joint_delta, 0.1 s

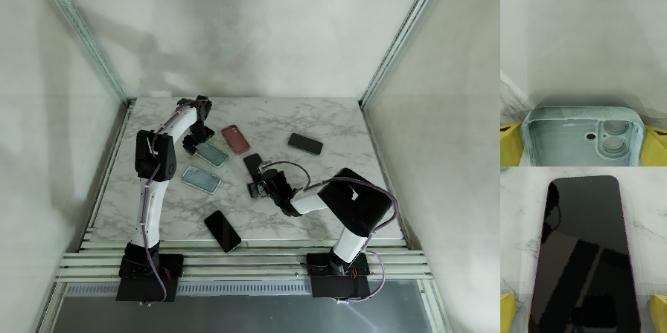R joints 44 102 32 29 15 14, 314 -70 13, 70 30 -64, 39 -92 0, 93. L joints -14 143 124 -69 -5 -67, 477 195 13, 5 8 -100, 80 -61 -1, 75. Camera -110 -8 851, 50 -1 -87, -1 -100 1

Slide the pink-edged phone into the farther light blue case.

R501528491556507493501 L497504480514499504493
